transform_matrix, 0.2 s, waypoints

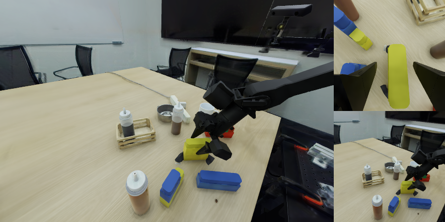R 411 326 83, 29 45 -84, 85 -52 1, 69. Camera 256 591 421, 65 -50 -57, -59 -81 4
matrix: 0.437 0.852 0.288 0.411 0.720 -0.524 0.455 0.326 0.538 0.008 -0.843 0.083; gripper: 0.069

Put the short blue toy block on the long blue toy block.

matrix: 0.437 0.852 0.289 0.411 0.720 -0.524 0.455 0.326 0.539 0.009 -0.842 0.099; gripper: 0.086
